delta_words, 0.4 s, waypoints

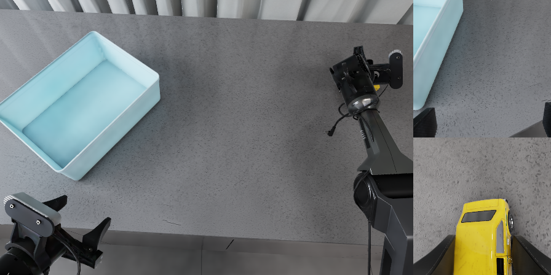R 419 659 467, 56 73 39, 4 45 -89, 46. L -219 534 99, 34 63 70, 90 0 -43, 88. Camera 686, 0 91 42, 100 0 0

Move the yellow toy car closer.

R left 73 up 96 near 42 tipnear 8 ccw 25 tipleft 2 close 10 L tipaway 0 open 1
